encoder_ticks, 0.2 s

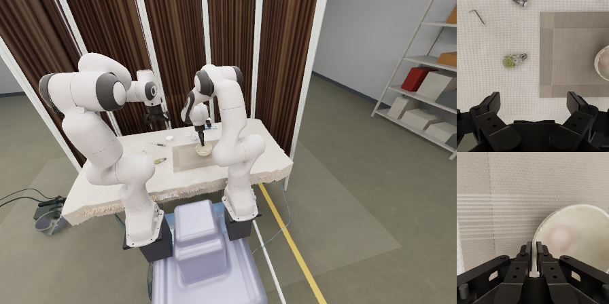R joints 11 23 2 -124 0 136 58, 500 -124 58, -19 -3 -98, -98 -1 19, 5. L joints -6 -16 -9 -138 -3 122 -59, 430 128 281, -1 0 -100, 1 -100 0, 85. Camera -645 -38 874, 76 -19 -62, -25 -97 -1
2178,2313,2073,637,2049,3600,2703,5,1976,1862,1943,474,2010,3434,1382,85

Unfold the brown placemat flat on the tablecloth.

2171,2312,2079,641,2073,3598,2692,0,1977,1856,1943,470,2010,3437,1381,85
